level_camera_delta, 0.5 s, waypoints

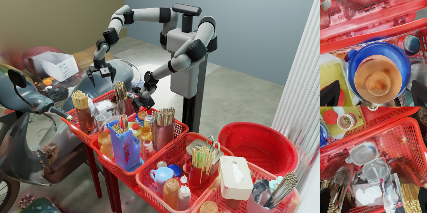R -289 590 1074, 4 100 -6, -90 1 -44, 89. L -107 817 1155, -16 96 24, 84 1 54, 73. Camera 983, 0 56 83, 100 0 0

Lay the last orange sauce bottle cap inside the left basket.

R500500500499499500501 L502524502500500499459
